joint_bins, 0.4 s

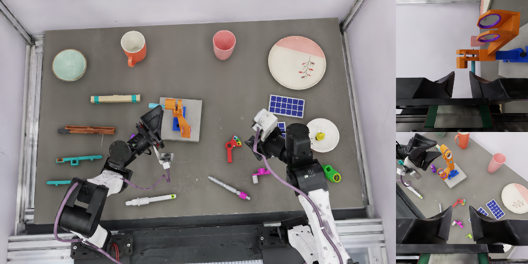R joints 11 59 59 -34 -28 -20, 285 -182 248, 62 61 -50, 70 -71 0, 43. L joints -22 99 30 71 30 89, 394 90 176, 61 -79 1, 0 -1 -100, 39. Camera -14 -11 1441, 26 -1 -97, -5 -100 0

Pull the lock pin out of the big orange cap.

128 128 128 128 128 128 129 158 135 115 148 163 131 113
